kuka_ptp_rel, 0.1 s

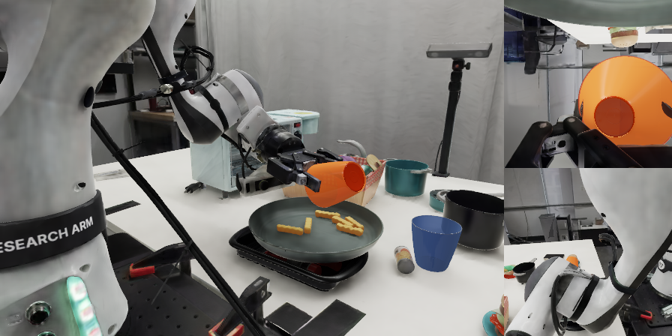R joints 62 42 -40 -127 -37 109 150, 414 -70 160, -16 -96 -22, 99 -17 0, 74. Camera -64 -374 335, 67 70 -26, 72 -69 -3

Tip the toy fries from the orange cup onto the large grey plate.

GRIP(34.1)
